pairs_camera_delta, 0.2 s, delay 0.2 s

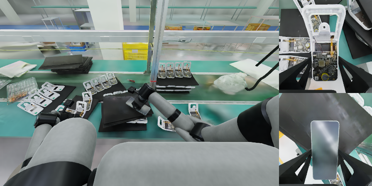R -12 83 691, -33 52 79, 56 -56 61, 72. L -433 167 667, 14 23 96, 97 15 -18, 74. Base. Camera 702, 0 -70 -72

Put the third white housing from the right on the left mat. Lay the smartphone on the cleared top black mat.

R: position x=-50 y=+1 z=-5 rotation rx=-0.2 ry=+1.7 rz=+1.7 grip=-12 | L: position x=-11 y=+28 z=+17 rotation rx=-0.5 ry=+2.8 rz=+1.3 grip=-12 | base forward=+0 left=+0 turn_left=+0.1
